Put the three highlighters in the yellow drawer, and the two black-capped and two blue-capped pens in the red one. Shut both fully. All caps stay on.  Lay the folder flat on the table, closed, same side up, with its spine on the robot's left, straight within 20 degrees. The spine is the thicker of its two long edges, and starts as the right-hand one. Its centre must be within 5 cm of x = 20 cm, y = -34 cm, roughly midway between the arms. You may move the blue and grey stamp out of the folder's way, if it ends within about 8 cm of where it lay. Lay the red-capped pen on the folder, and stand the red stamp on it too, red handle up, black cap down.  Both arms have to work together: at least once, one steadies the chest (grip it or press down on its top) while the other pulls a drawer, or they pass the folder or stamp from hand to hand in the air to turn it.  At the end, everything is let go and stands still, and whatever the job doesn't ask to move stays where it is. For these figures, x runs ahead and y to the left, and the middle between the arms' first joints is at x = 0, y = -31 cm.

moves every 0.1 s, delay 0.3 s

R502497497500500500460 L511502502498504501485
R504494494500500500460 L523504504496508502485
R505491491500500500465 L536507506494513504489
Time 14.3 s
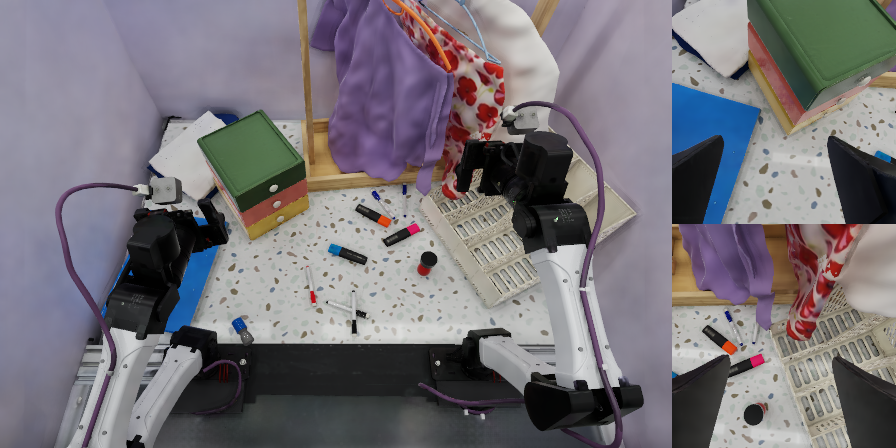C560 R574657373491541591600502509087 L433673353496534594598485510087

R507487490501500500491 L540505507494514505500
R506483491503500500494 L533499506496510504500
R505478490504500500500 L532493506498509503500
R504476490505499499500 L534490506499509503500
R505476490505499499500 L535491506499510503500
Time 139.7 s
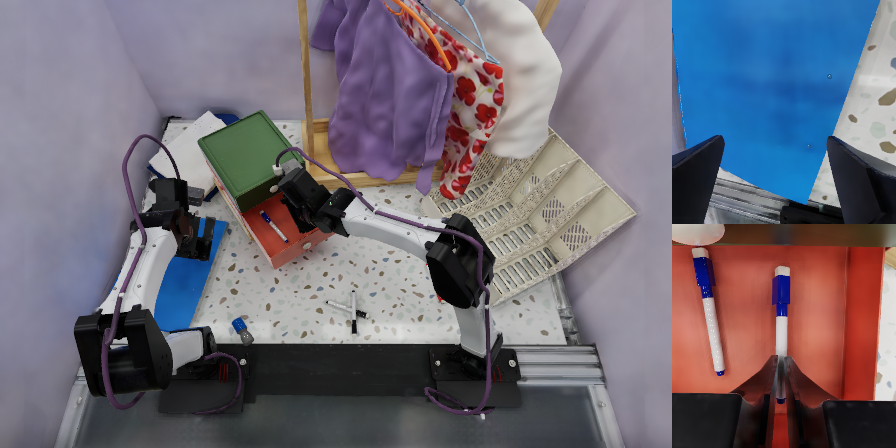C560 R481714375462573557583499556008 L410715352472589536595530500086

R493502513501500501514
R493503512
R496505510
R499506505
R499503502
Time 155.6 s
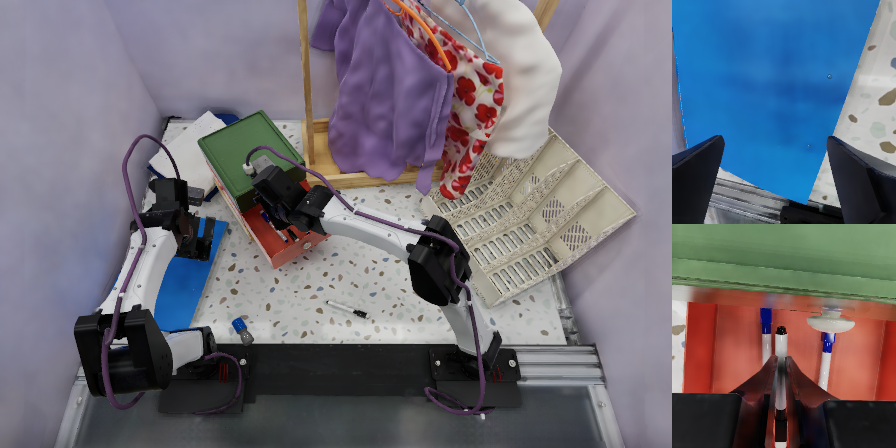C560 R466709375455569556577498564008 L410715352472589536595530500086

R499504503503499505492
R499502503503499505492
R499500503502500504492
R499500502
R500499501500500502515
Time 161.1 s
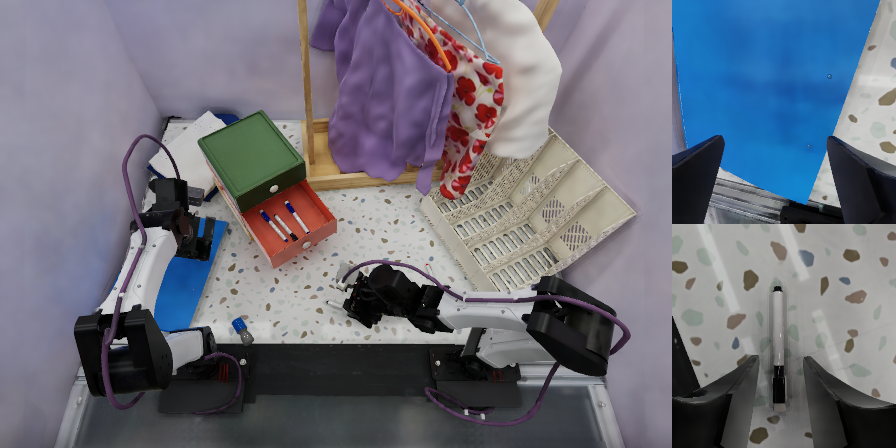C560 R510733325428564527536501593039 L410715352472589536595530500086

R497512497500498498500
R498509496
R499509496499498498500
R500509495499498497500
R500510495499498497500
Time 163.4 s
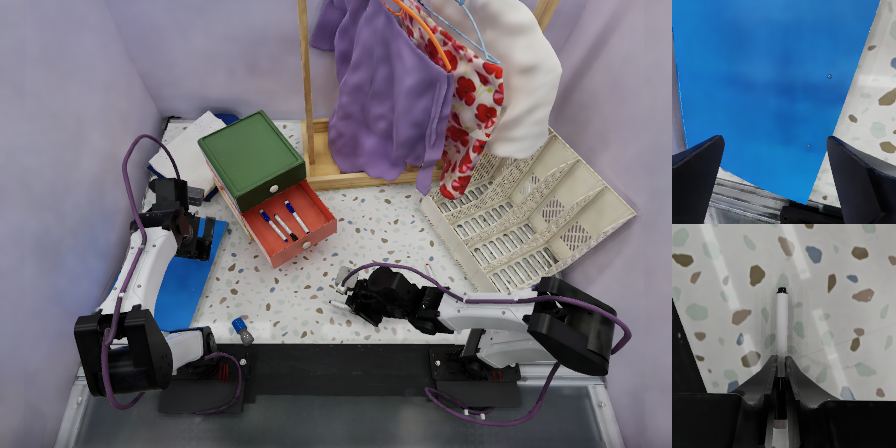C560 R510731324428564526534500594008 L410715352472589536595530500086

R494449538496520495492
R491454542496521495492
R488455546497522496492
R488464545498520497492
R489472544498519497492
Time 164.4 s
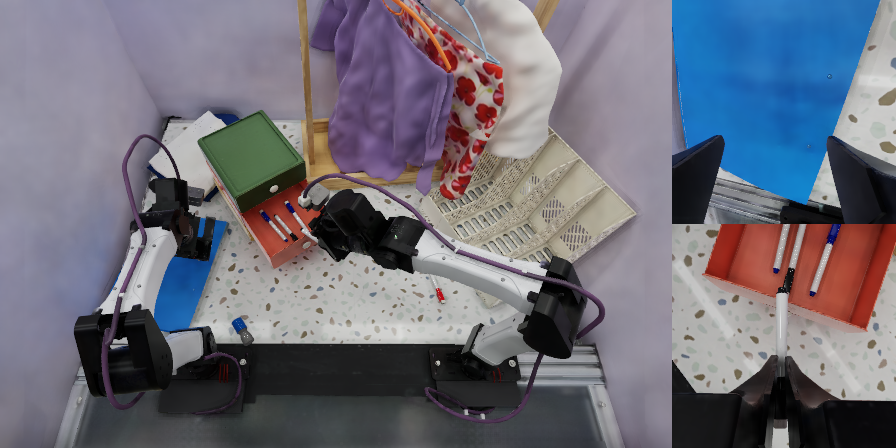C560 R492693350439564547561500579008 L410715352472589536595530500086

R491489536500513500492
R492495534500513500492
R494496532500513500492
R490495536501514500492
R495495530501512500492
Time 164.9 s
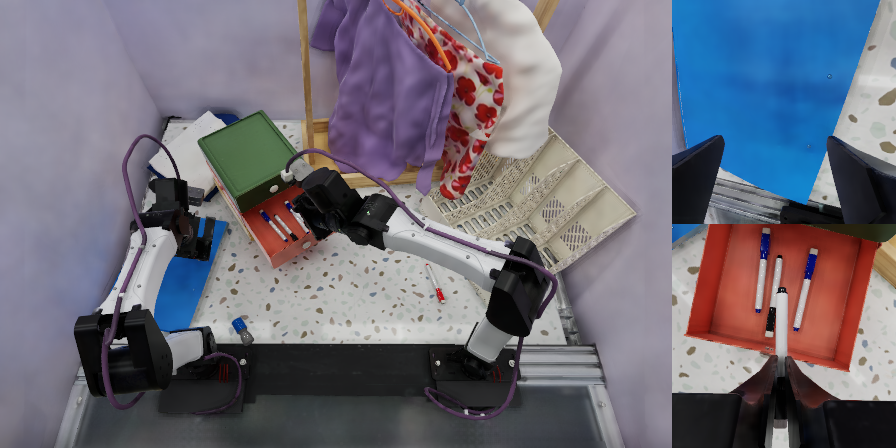C560 R486692361445565552569500572008 L410715352472589536595530500086

R499499524501510500492
R502500520501508500492
R501499520501508501492
R500498520502507502492
R500496519502507502492
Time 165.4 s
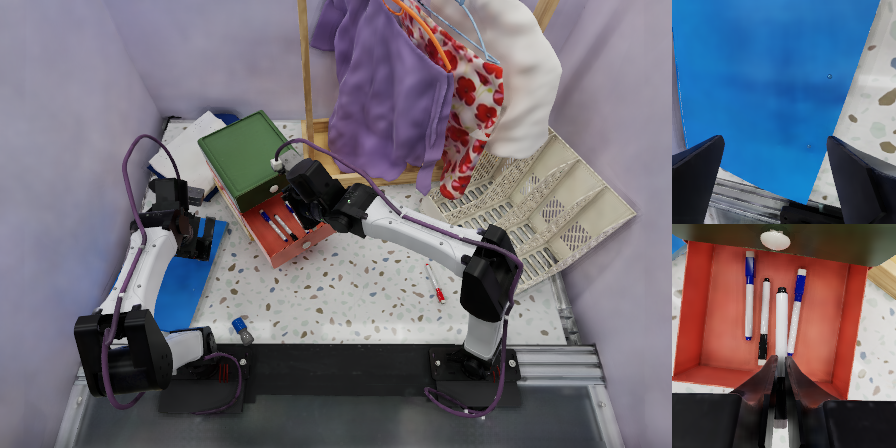C560 R481696369450567555574500567008 L410715352472589536595530500086

R499493518503506503492
R498492518503506503492
R498493518503506504492
R499493518503506504492
R500490517503506504492
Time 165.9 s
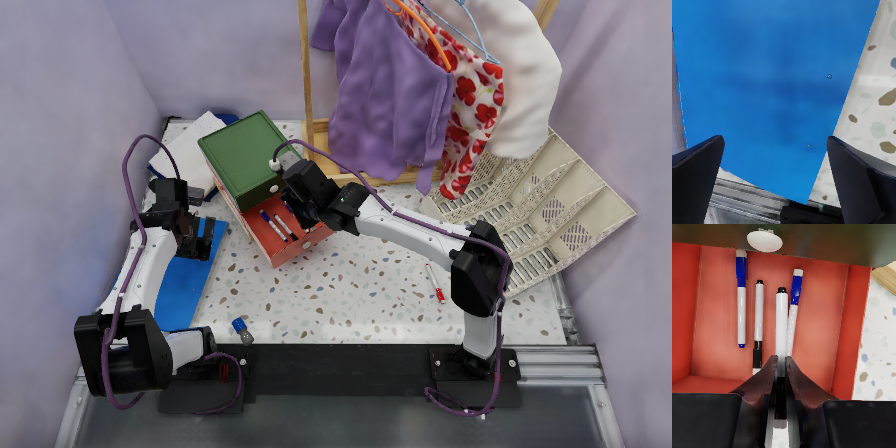C560 R480700371453569555575499566008 L410715352472589536595530500086

R501489515503505503492
R501489513503505503492
R501488512503505503492
R501487512503505503492
R502488512503505503492
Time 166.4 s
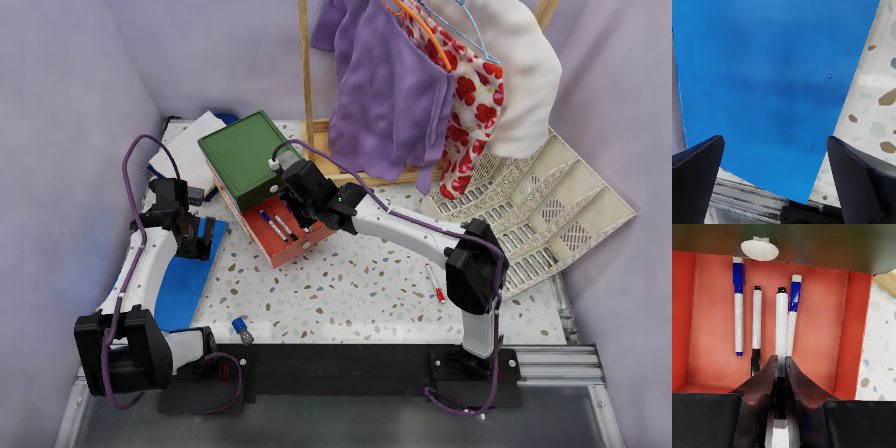C560 R479702373453568555576499565008 L410715352472589536595530500086

R502489511503505503492
R502491509502504502492
R501495505
R500496501
hold
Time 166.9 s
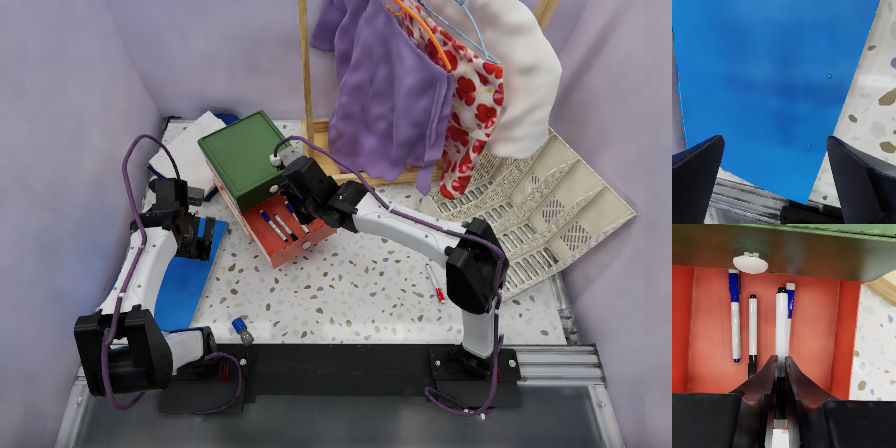C560 R480700375453566558578500563008 L410715352472589536595530500086

R500503498
R500502498
R500503498
R500502498
R500502498
R500502498
R501502498
R501502499
R501502499
R501502499
R501502499
R500502499
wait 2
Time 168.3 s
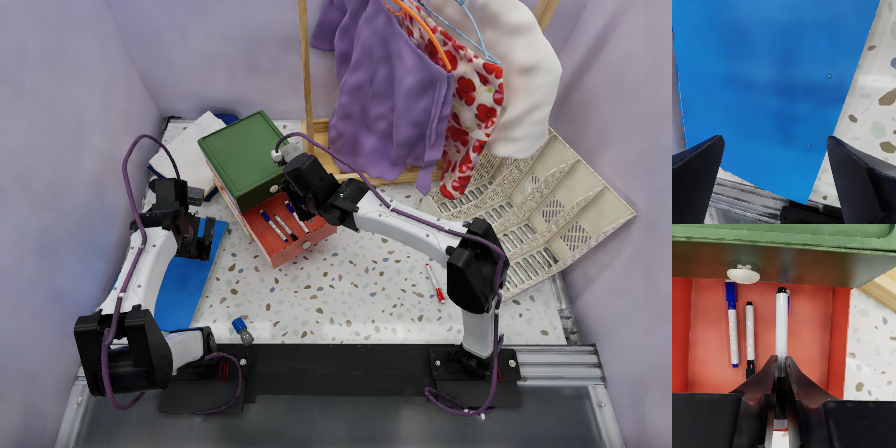C560 R480698376454565560579500561008 L410715352472589536595530500086

R498508499
R497513498
R495519498
R494524499
R492526500
R490525501
R487523503
R486521505
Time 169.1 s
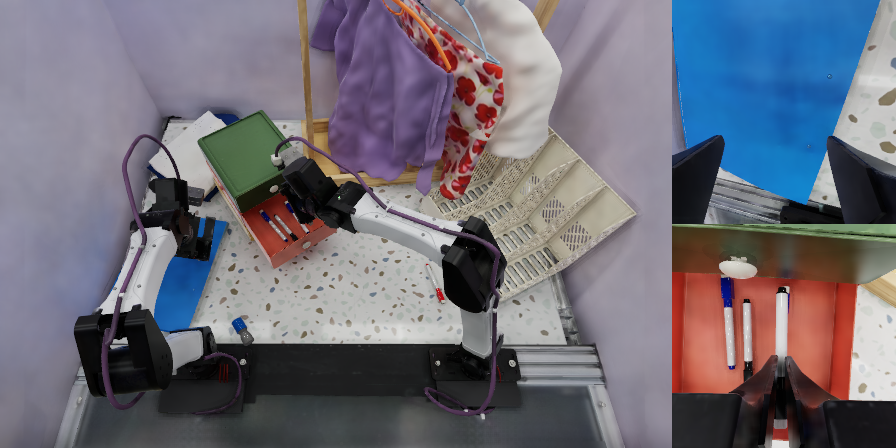C560 R479703376455567559579499561008 L410715352472589536595530500086

R485521507
R485520507
R485516508
R485512508502500503492
R488505505502500503492
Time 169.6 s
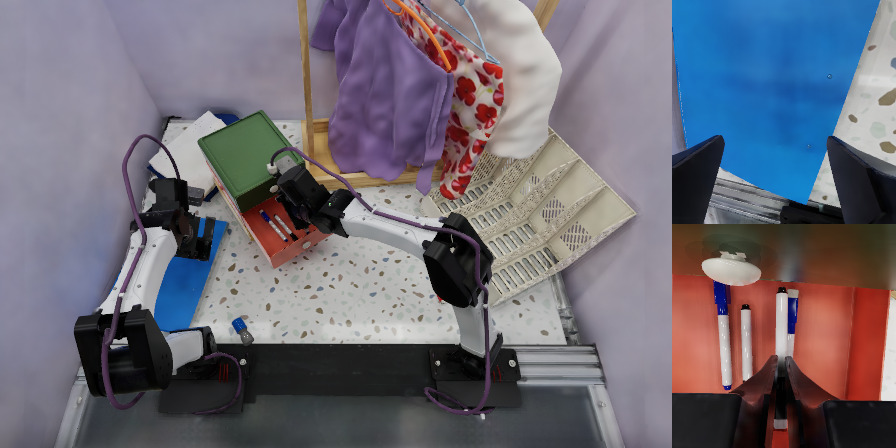C560 R476713378455568558579499562008 L410715352472589536595530500086

R492505502
R495504500500500501515
R495499500501500502515
R495496500501500502513
R495496500
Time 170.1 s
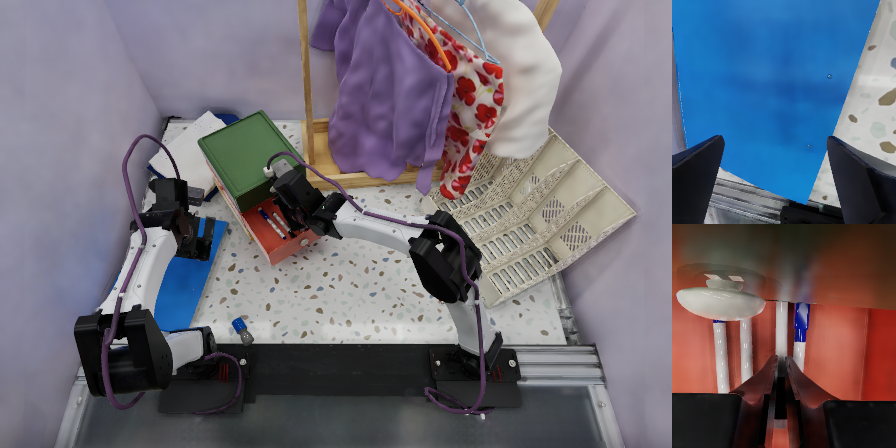C560 R473718380455567559579499561009 L410715352472589536595530500086

R495497500
R496497500
R497497500
R503490496
R510483492
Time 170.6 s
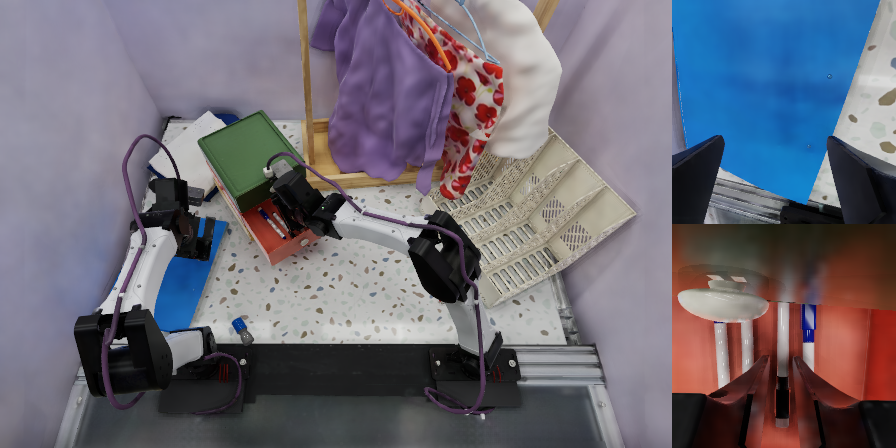C560 R473718380455567559579499561022 L410715352472589536595530500086

R517474487
R523465483
R527453481
R526447483
R527448483
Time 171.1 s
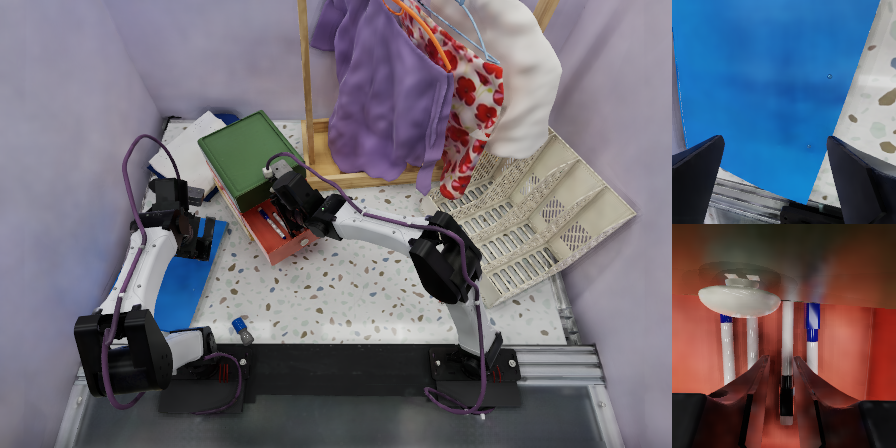C560 R473716379454566559579500561022 L410715352472589536595530500086

R527450484
R528460475503501500500
R530468465506501503500
R530480460507501504500
R527490460509502506500
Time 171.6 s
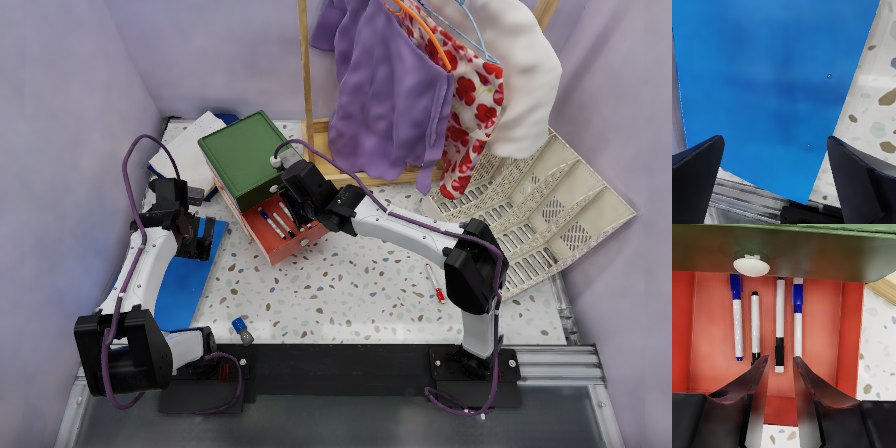C560 R479700374453565560579501561022 L410715352472589536595530500086

R522497466512503508500
R522504467512504509500
R515512475513504510533
R508512487513505511533
R503514496512505511524
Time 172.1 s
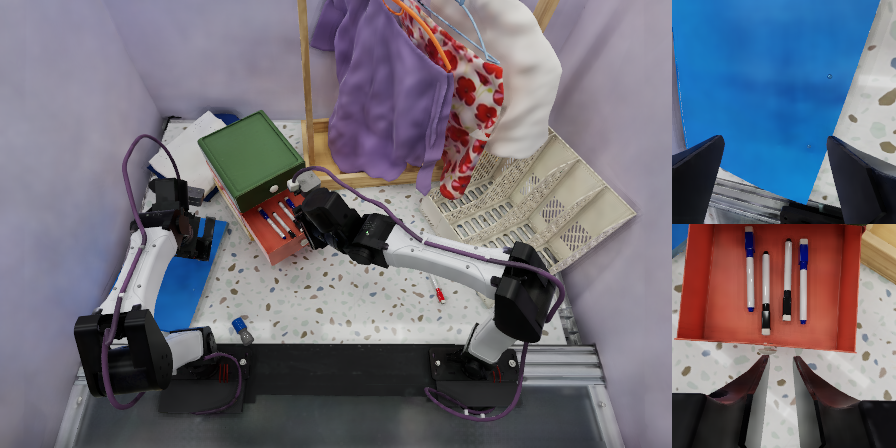C560 R488697358450558564578498563022 L410715352472589536595530500086

R502507501509505509500
R500504504508504508500
R499504505507503507500
R500511504506503505500
R501517503504502502500
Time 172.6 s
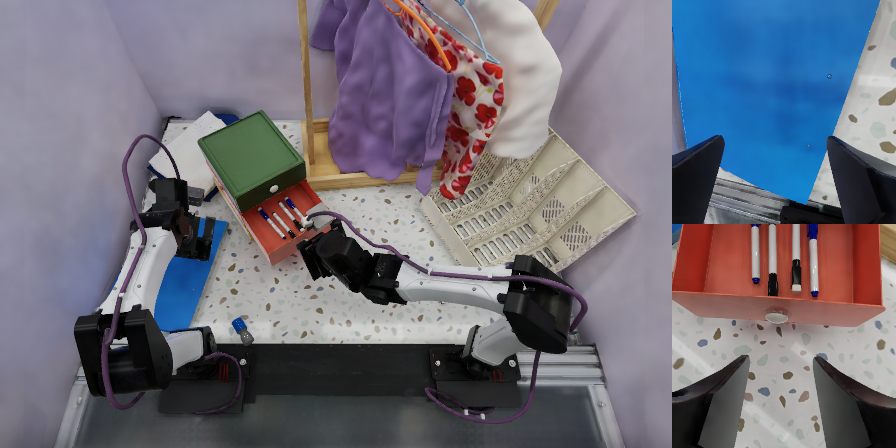C560 R490705351447546571579498561055 L410715352472589536595530500086

R502517502504502501500
R503514502503501501500
R504512502503501500500
R503513502503501500500
R504514502503501499500
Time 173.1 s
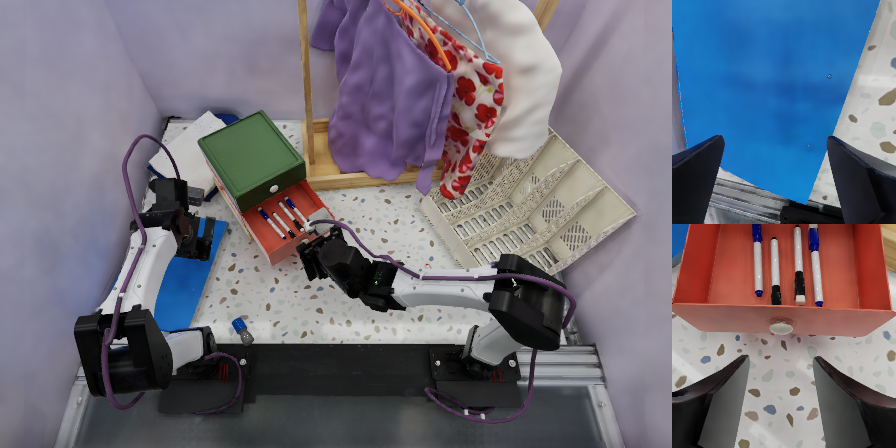C560 R488707352445539574580501559055 L410715352472589536595530500086

R506514500503501498500
R507510500502500497500
R507507500502500497500
R507507500501500497500
R508507500501500496500
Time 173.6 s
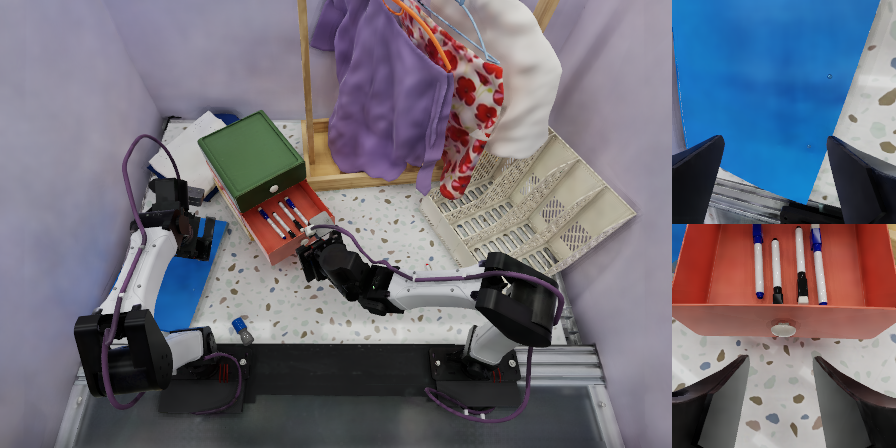C560 R487709353444535575581502559055 L410715352472589536595530500086

R508508500501500496500
R508508500501501496500
R506505500
R503501501
hold
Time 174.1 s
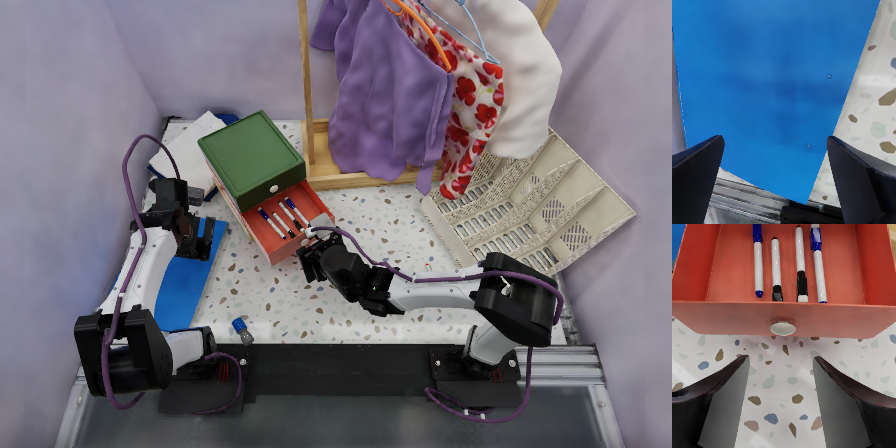C560 R487710352444535575581501559055 L410715352472589536595530500086

hold
hold
hold
R494499507
R489499515
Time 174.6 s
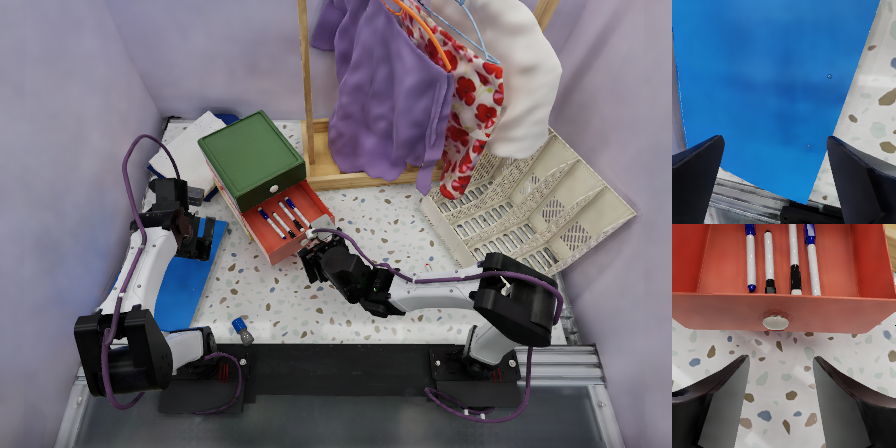C560 R489711353446535576581498558055 L410715352472589536595530500086

R482499523
R476495528
R472492533500498503500
R470491534500497503500
R468492536500496503500 L505509499
R466492538499496503500 L510519498
R473492528499496502500 L509519498
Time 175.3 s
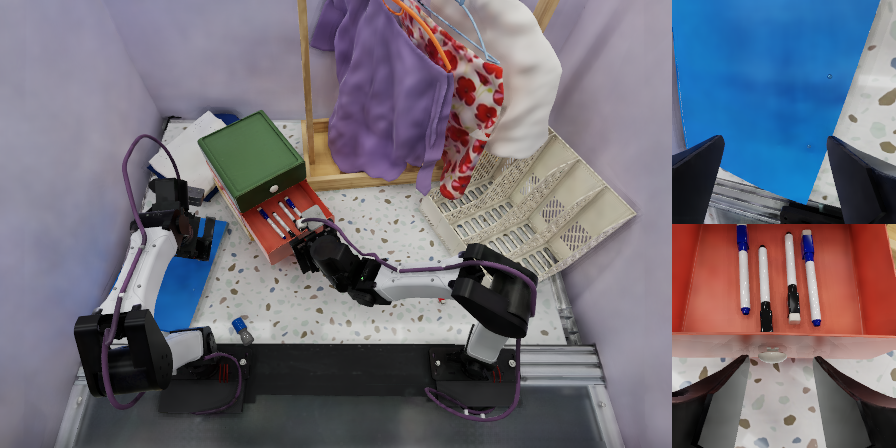C560 R484713361448537577582497557055 L410715352472589536595530500086

R475493526499497502500 L511525498
R477494524499497501500 L510525501502497501500
R476495525499497501500 L511529501502497501500
R479496524499497501500 L507528501501497501500
R483497520499497501500 L503522504502496501500
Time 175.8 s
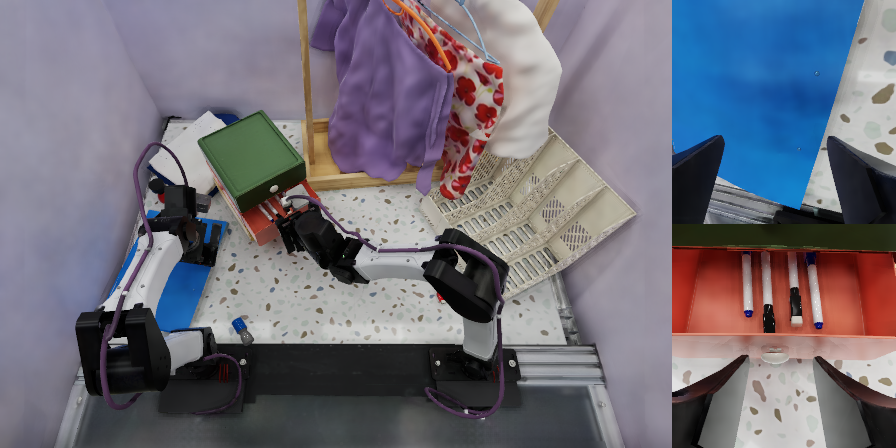C560 R475712372447536577582498557055 L413721351473590535596530498086

R485497516499497501500 L500518505503496501500
R487497514499497501500 L500514505503497501500
R488497512499497501500 L500513503502498501500
R489496511499497501500 L500512502
R489496512 L500512502
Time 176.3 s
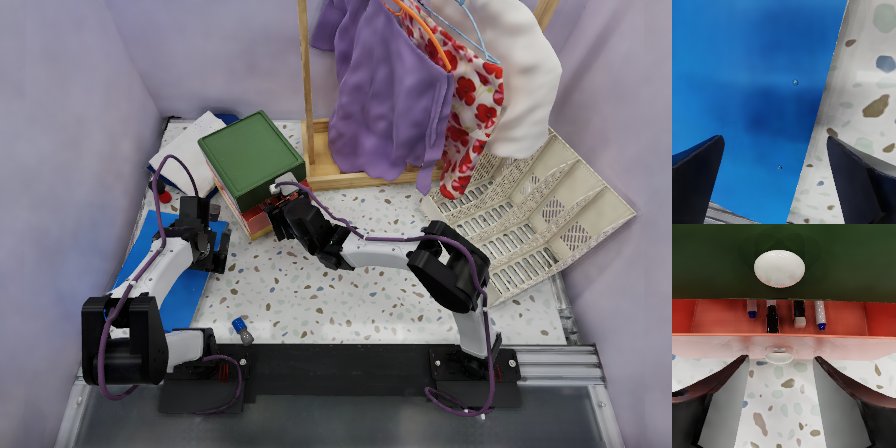C560 R469712380447536577582498557055 L415730350473590535596530499086

R489496512 L500512501
R490496511 L499511500
R492496508 L499509500
R494496506 L499506500
R495496505 L499505500
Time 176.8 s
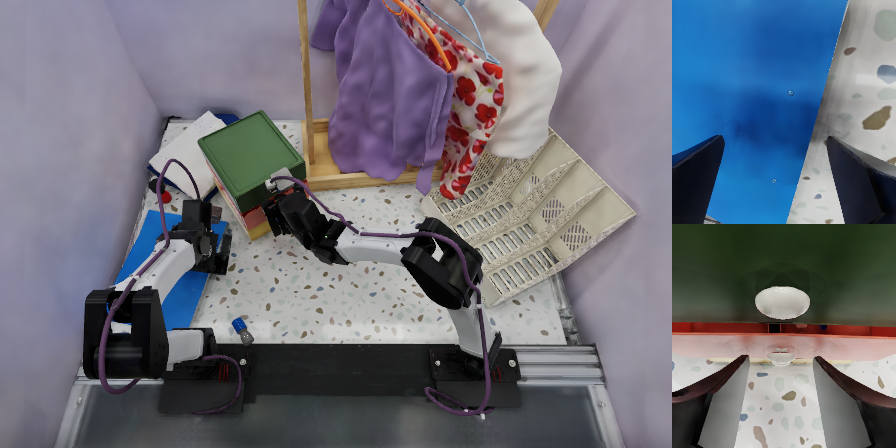C560 R467712383447536577582498558055 L415733351473589536596530499086

R495496505 L499504499
R495496505 L499504498
R495496505 L499504498
R496496505 L500504498
R497497503 L500503498
